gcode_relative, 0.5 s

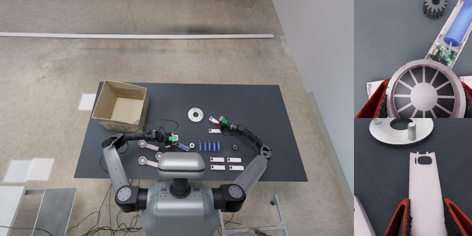R 543 -339 34, 50 67 -55, 80 -60 1, 32. L 362 35 87, 5 -56 -83, -100 -8 -1, 58. Camera 73 28 1246, 39 -2 -92, -1 -100 2

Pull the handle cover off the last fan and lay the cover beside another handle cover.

T1 G91 G1 X0.2 Y0.2 Z-12.3 A-0.5 B0.1 C-0.2 S46.8
T2 G91 G1 X0.0 Y0.0 Z0.0 A0.0 B0.0 C0.0 S17.3
